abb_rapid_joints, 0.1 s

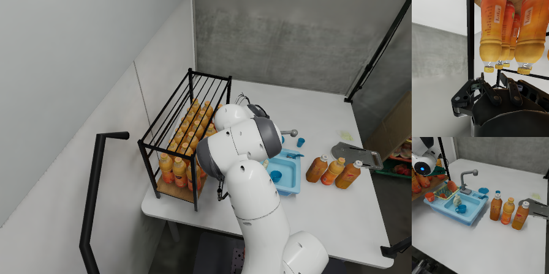R joints 41 44 -34 -109 157 120 -146, 770 212 321, 83 55 -11, -56 83 -2, 52. Camera -149 173 1152, 65 9 -76, 13 -99 0
MoveAbsJ [41.0,44.0,-33.9,-108.9,157.4,120.2,-146.3], vmax, fine, tool0;
g_MoveTo 51.5;

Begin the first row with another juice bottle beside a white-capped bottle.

MoveAbsJ [39.6,48.2,-32.8,-102.3,157.5,123.8,-143.6], vmax, fine, tool0;
g_MoveTo 51.8;
